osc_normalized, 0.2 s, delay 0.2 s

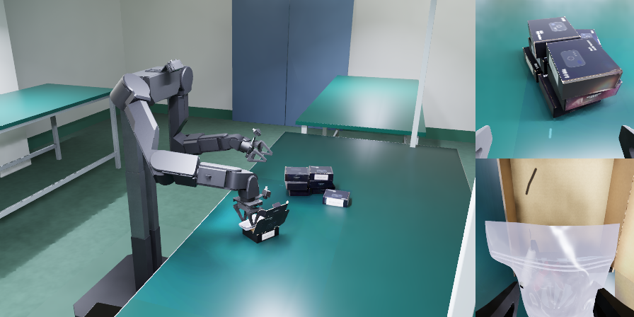R 529 -277 66, 6 -4 -100, 84 -54 7, 56. L 446 234 143, 94 0 -35, 0 -100 0, 99. Camera 998 -1660 851, -33 88 -34, 94 35 0

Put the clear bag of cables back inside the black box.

[0.049, 0.049, -0.004, -0.001, 0.003, -0.001, -0.01, 0.000, 0.000, 0.000, 0.000, 0.000, 0.000, -0.98]
